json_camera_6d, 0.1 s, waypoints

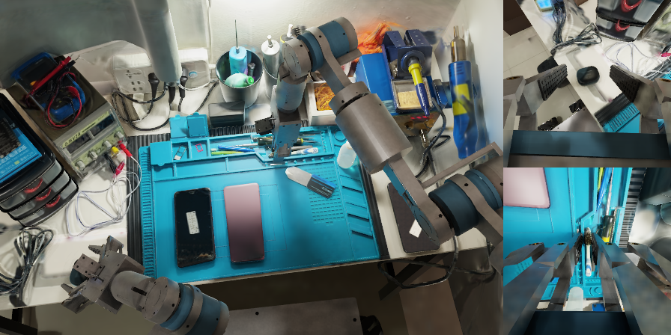R 56 -32 1095, -3 38 93, -12 -92 37, 16. L -319 188 943, -57 5 82, 48 -79 38, 74. Camera 1000, 0 -43 -90
{"right": {"position": [0.056, -0.032, 1.095], "rotation": [-0.992, 0.102, -0.075, -0.123, -0.921, 0.370], "gripper": 0.016}, "left": {"position": [-0.319, 0.188, 0.943], "rotation": [-0.670, -0.608, -0.426, 0.479, -0.792, 0.378], "gripper": 0.074}}

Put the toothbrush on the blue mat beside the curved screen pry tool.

{"right": {"position": [0.057, -0.044, 1.071], "rotation": [-0.991, 0.107, -0.078, -0.128, -0.923, 0.363], "gripper": 0.000}, "left": {"position": [-0.319, 0.188, 0.943], "rotation": [-0.664, -0.616, -0.424, 0.492, -0.787, 0.373], "gripper": 0.076}}
